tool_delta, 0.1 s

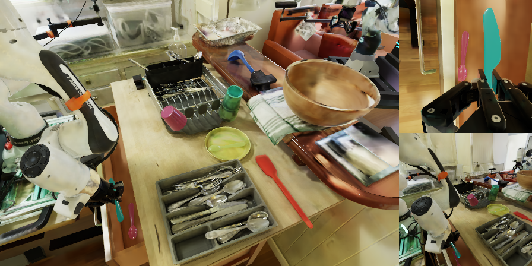R -288 678 356, 17 96 24, 90 -25 37, 12. Camera 655, 0 70 71, 100 0 0

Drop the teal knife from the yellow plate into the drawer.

R481504516499499500488
